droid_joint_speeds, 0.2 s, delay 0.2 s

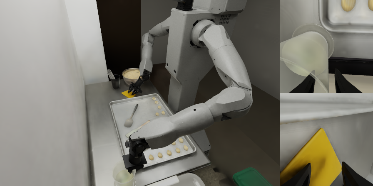R joints -25 -62 83 115 5 -52 -7, 396 -225 29, 67 1 -74, 74 -1 67, 45. L joints 44 65 -63 -74 -11 7 63, 592 534 114, 11 0 -99, -99 0 -11, 29. Camera 693 948 883, -26 -78 -58, -95 31 0

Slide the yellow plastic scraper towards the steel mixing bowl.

[0.18, -0.05, 0.00, 0.12, 0.00, -0.06, -0.18, 0.50, 0.00, 0.00, 0.00, 0.00, 0.00, 0.00, 0.00, 0.68]
